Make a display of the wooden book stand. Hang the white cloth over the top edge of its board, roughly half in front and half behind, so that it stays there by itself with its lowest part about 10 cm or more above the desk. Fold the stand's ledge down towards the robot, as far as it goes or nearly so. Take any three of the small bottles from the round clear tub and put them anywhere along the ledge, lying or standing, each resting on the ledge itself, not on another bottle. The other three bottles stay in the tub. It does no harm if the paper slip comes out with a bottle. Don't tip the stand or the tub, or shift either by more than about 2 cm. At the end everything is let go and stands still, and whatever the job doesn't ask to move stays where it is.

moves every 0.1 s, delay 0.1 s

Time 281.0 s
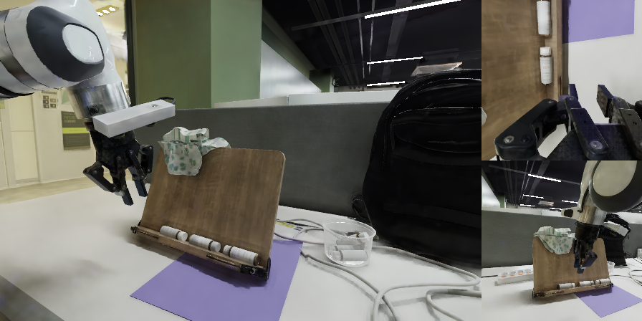C507 R449535372517595526449531420030e417393281

R497488500502498499500
R497488502502497499500
R498489504502497499500
R499491506502497499500
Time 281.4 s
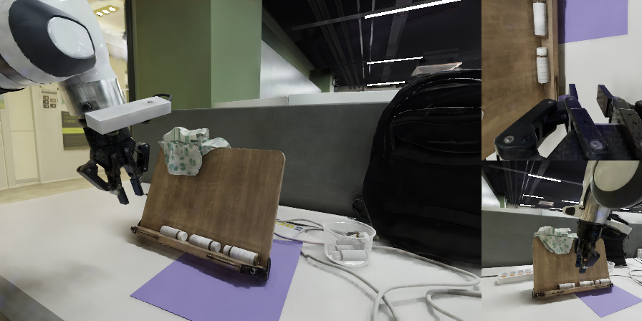C507 R448534369517595526449531420030e415393277

R500492508502498499500
R501493508
R501493509
R500493509
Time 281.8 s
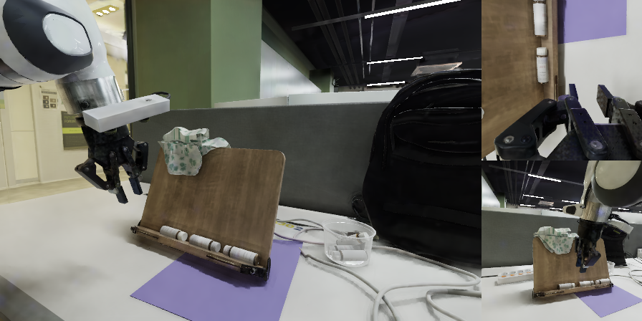C507 R448533369518595526450532420030e414393276

R500495508
R500497507
R500499505
R501500503
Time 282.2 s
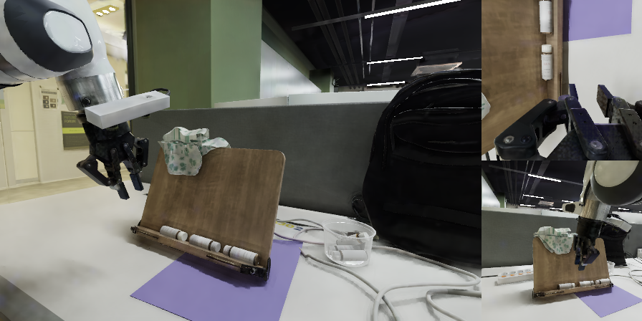C507 R448531371518594528451533419030e414393276

hold
R500502500
R499502500
R499502500
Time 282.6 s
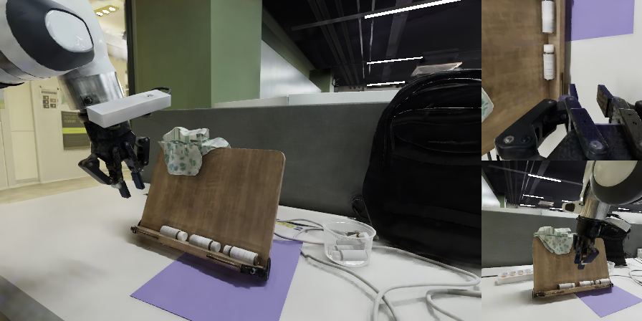C507 R448531371518594528451533419030e414393276

R499502500
R499502500
R499502500
hold
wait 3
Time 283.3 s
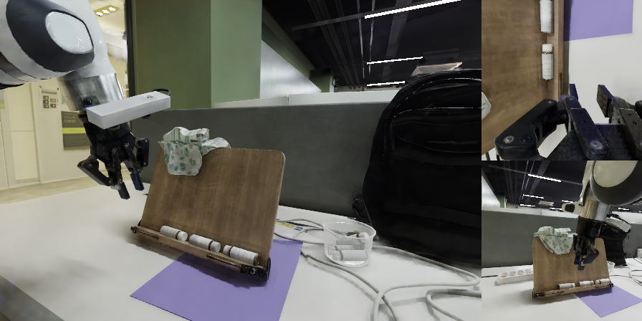C507 R448532371518595528451533419030e414393276

hold
hold
hold
hold
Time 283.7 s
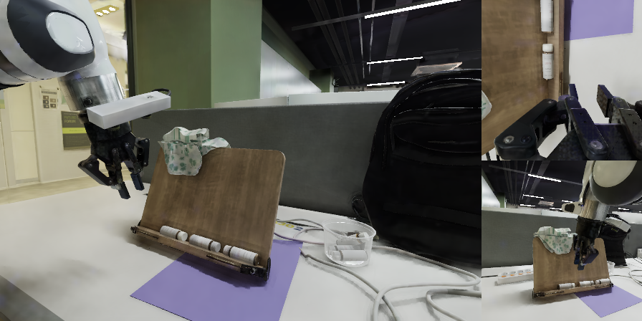C507 R448532371517594528451533419030e414393276

hold
hold
hold
hold
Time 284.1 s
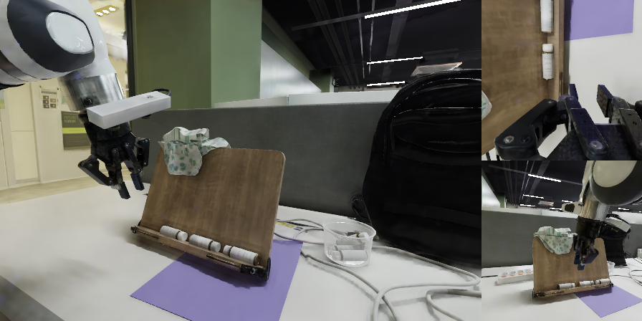C507 R448532371517594528451533419030e414393276

hold
hold
hold
hold
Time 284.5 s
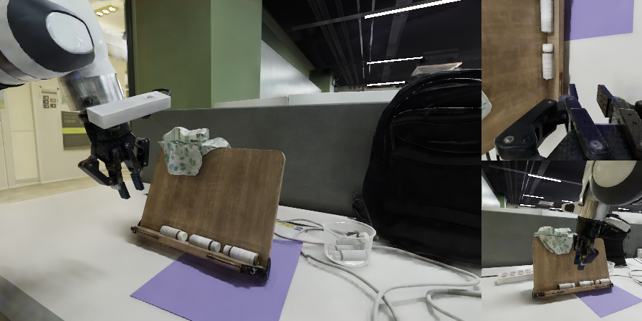C507 R448532371517594528451533419030e414393276

done
